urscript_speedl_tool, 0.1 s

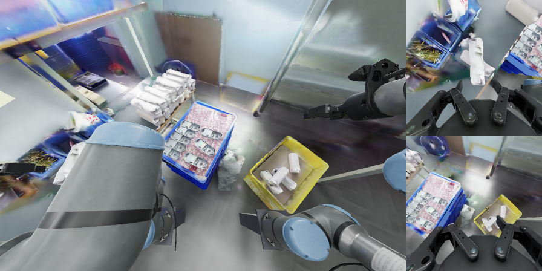R 416 340 284, 1 88 48, 100 2 -5, 88. L -636 398 111, -2 97 26, 99 -1 13, 78. Camera 1364, -3 85 53, 100 3 0

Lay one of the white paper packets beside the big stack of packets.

speedl(in_tool([0.000, 0.000, 0.000, 0.00, 0.00, 0.00]), a=5) # right
rq_move(0) # right
speedl(in_tool([0.022, -0.001, 0.052, 0.00, 0.00, 0.00]), a=5) # left
rq_move(24) # left
